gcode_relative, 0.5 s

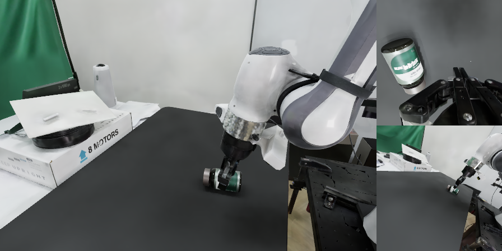R 411 27 105, 17 -1 -99, 9 100 1, 1. Camera 351 478 508, 29 -84 -46, -94 -33 0

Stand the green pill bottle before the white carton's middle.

G91 G1 X13.3 Y-20.0 Z0.5 A0.0 B14.8 C2.4 S69.9
